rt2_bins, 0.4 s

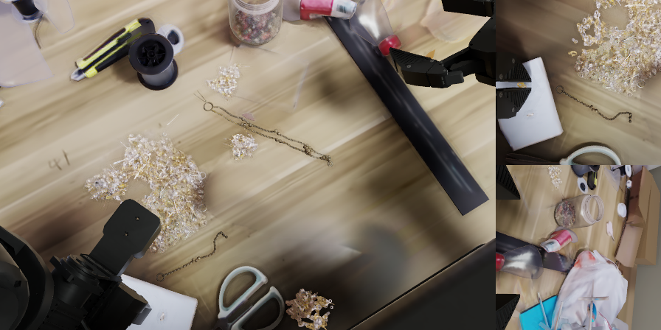R 368 -343 130, 76 22 -62, 27 -96 -1, 108. L 250 176 39, 1 0 -100, -91 -41 -1, 7. Camera 163 41 779, 22 -13 -97, -52 -86 0

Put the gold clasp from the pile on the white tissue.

0 128 128 128 128 128 128 0 122 132 114 128 128 128 255
